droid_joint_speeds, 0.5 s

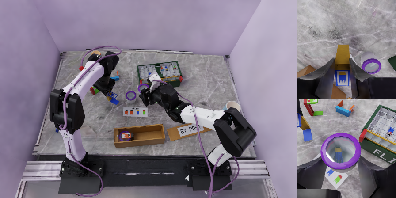R joints 42 91 47 28 0 1, 345 8 164, 71 64 -29, 66 -75 -2, 57. L joints -19 110 98 -74 -19 -79, 361 206 141, 16 28 -95, 87 -50 0, 26. Camera -164 16 965, 51 -3 -86, -1 -100 2

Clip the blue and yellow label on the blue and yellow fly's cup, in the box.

[0.21, 0.49, 0.05, 0.43, -0.14, -0.03, 0.83, 0.00, 0.00, 0.00, 0.00, 0.00, 0.00, 1.00]
